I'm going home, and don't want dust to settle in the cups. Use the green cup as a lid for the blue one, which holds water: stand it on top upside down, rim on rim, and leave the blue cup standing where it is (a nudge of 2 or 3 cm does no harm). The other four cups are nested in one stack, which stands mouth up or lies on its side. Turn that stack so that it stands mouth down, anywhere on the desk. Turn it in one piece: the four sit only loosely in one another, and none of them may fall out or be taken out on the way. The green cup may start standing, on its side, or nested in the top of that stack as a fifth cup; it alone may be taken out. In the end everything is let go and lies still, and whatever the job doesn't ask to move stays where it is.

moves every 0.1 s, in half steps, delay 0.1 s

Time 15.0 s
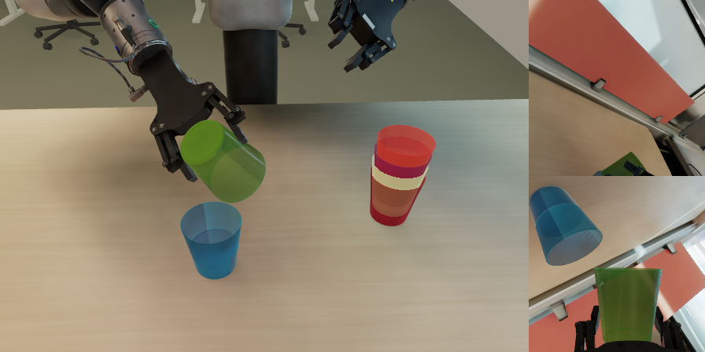C538 R484567341553545428581450529063e397545448 L519545360450524417433428520025e601536478

R492516500475494529490
R492516498475496527490
R494516498475496525490
R496518500479496523490
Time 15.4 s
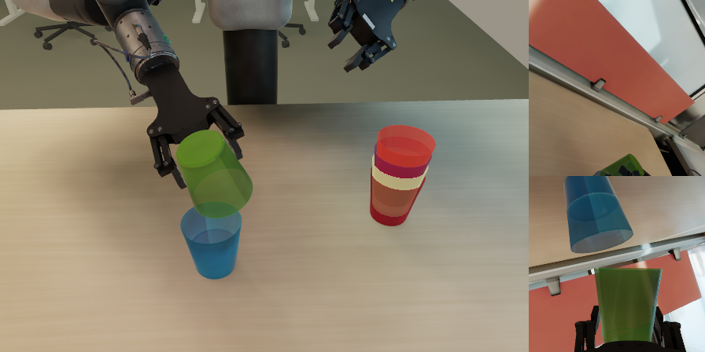C538 R483569340547541421588474539063e395544448 L519545360450524417433428520025e601536478

R498516500485498518490
R496514500485498516490
R496516498485498518490
R496520500485498520490
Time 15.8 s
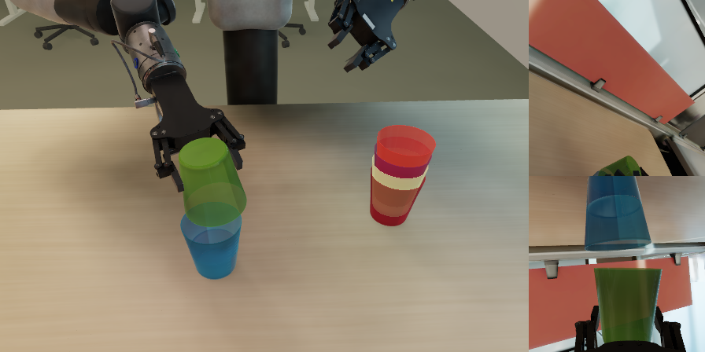C538 R482572340543536417590491543063e394544449 L519545360450524417433428520025e601536478

R496514498490498514490
R498508500496500504490
R496502498
R496504500
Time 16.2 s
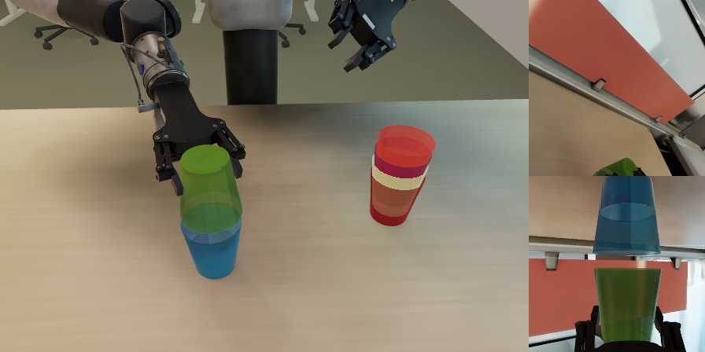C538 R482573340542534416590500544063e394544448 L519545360450524417433428520025e601536478

R498504500
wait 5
R500504498502500502490
R500510498
R502512498
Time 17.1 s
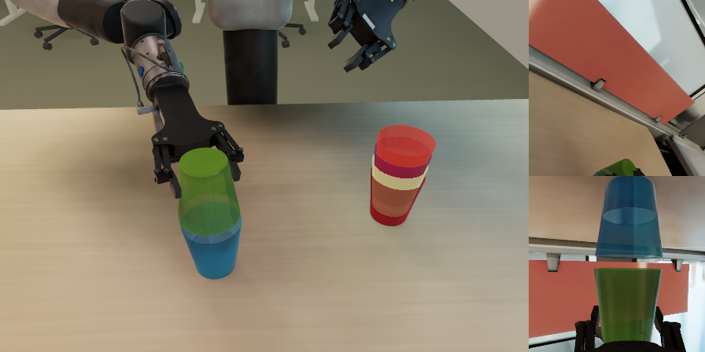C538 R482575340541535416590500544063e394544448 L519545360450524417433428520025e601536478

R504512498
R504512500
R502514502
R502510502
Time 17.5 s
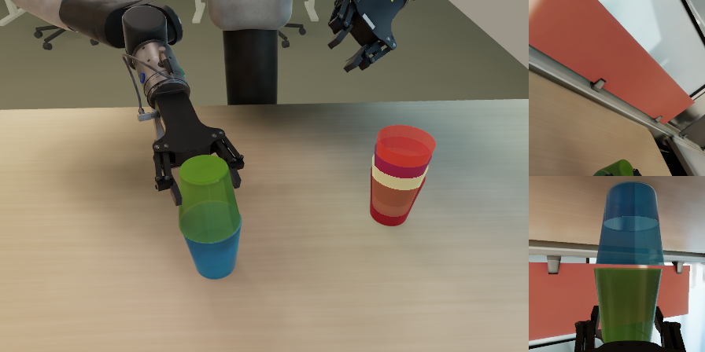C538 R482577339541535416590501544063e395544448 L519545360450524417433428520025e601536478

R502504502
hold
hold
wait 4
R502502500502500500514 L524510513496504496540
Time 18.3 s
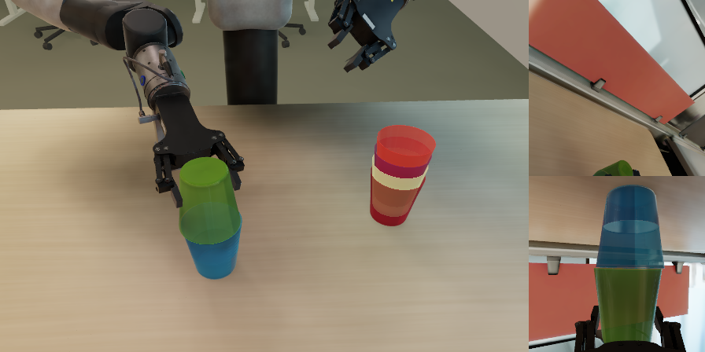C538 R482577340541535416590500544063e395544448 L519545360450524417433428520025e602535479

R502502500502500500508 L549520526494506490540
R502502500502500500507 L567532532494504486533
L543522521498504492514
R496494508 L541530523498506490505
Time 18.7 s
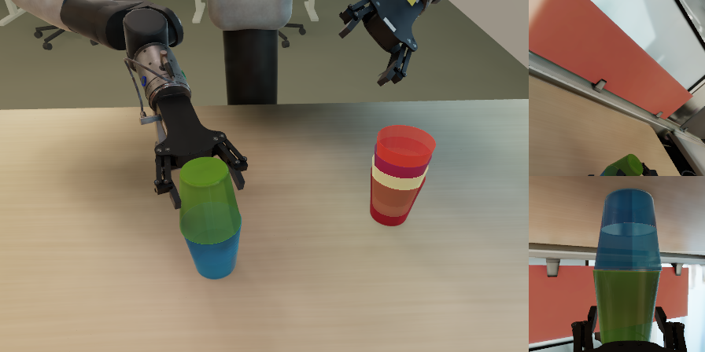C538 R482578340541536416590500544070e395544449 L527547365448523418431433526067e608526485

R491490516 L551532526494506488500
R487488522 L565544530495506484500
R490492514 L543532519496504488500
R487490522 L543538519496506486500e510466512
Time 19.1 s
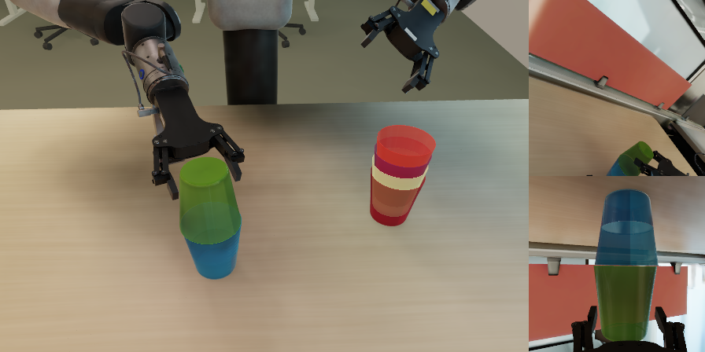C538 R481577343541536416590500544070e393544450 L536552370445523419427439532069e612515489

R481484535 L547540524492510486500
R477480543 L561552526493508482500
R483488529 L541538517496504488500
R475488523 L537540517496506486500
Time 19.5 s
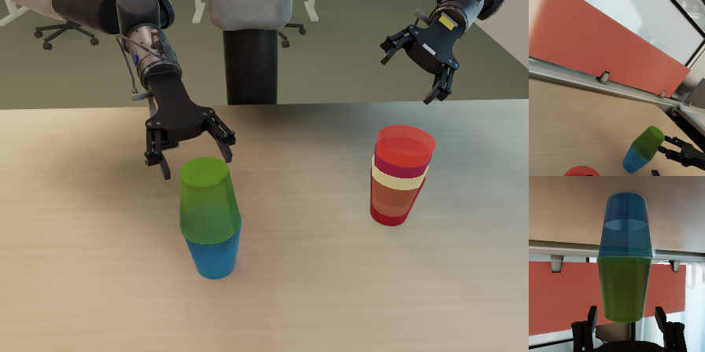C538 R478574349541536416590500544070e388542455 L544559374443524422424448540069e614507491

R463484523 L543546521491510484500
R453480527 L555560524493510480500
R469488517 L536544515496506488500
R462492509 L532542513494508486500
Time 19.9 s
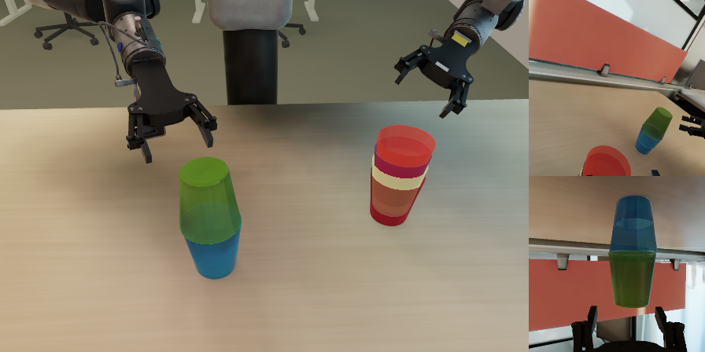C538 R471571354541536416590500544070e381538459 L552567378440525424422459548069e615505491

R446488504 L536552515491512482500
R438488502 L542556513491508482500
R466492501 L536560507489510480500
R490496502 L530568507487514478500
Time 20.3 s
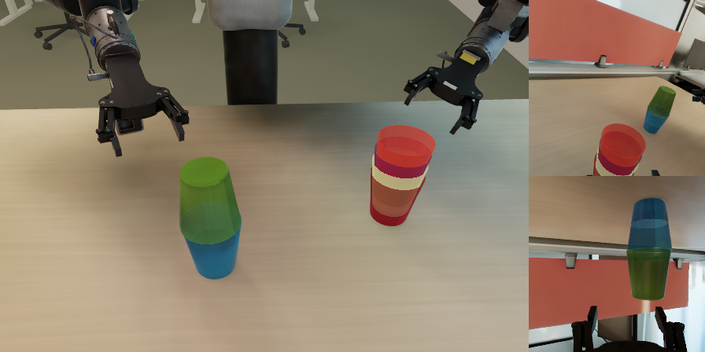C538 R462570354541536416590500544070e376533463 L558577381437528428422473557069e614509492

L524552501491508484500
L510554492491508484500
L500558488487514480500
L498552486489510484500
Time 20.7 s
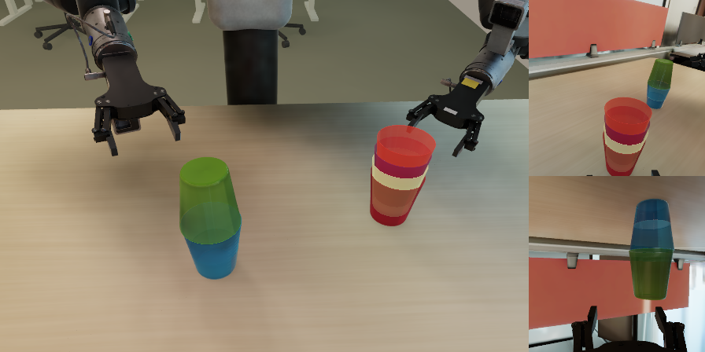C538 R461570355541536416590500544070e376532463 L561589382435532431426490566069e611519492

L491534480492506490500
L483526479494504492500
L481522481494504494500
L485518483496502494500e482530493
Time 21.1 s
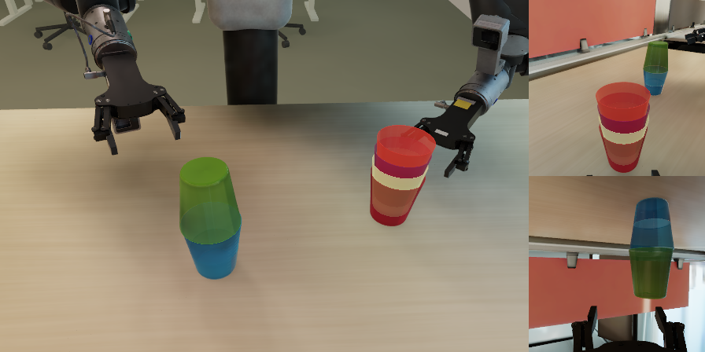C538 R461569355541536416590500544070e375532463 L559596379434534433429500570069e607528490

L486514488498502496500
L490510490498502498500
L492512490
L492510492498502496500
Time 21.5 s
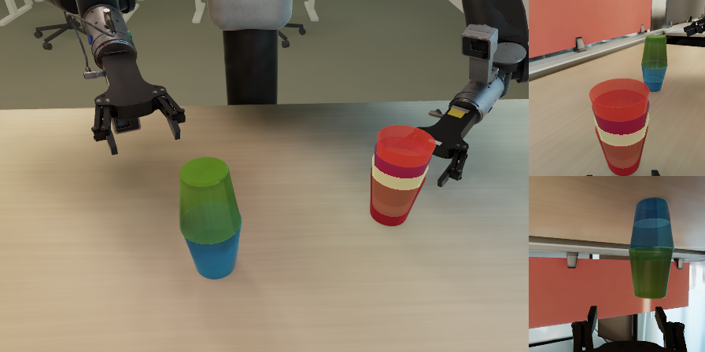C538 R461569355541536416590500544070e375532463 L556599377434534434430503572069e604532489

L490510494
L492510492498502496500
L494508494
L500504496
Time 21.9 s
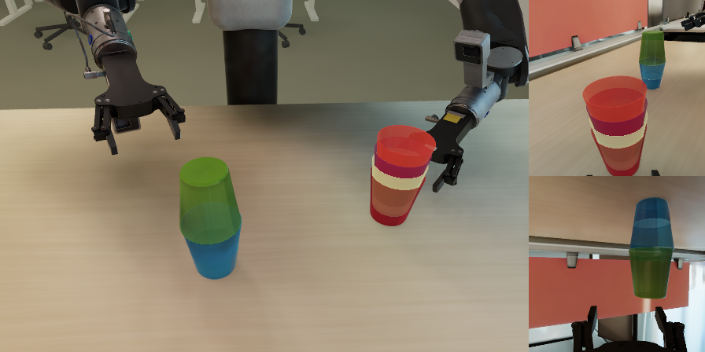C538 R461569355541536416590500544070e375532463 L554600376433535435432506573069e603534487

L500504498
hold
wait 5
L486508488500498502500
L473516475
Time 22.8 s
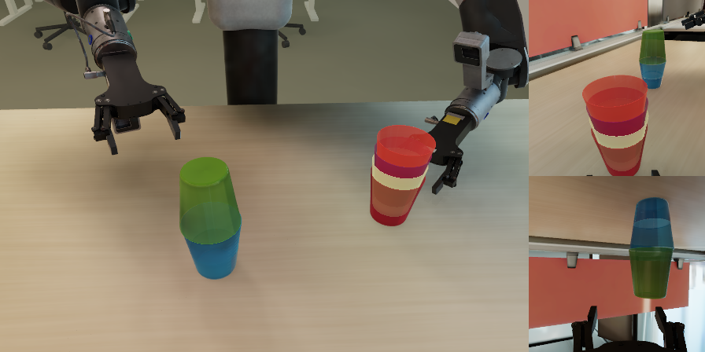C538 R461569355541536416590500544070e375532463 L554601375433535434432506573069e603535487

L467516471
L473510473
L479508477
L488504488
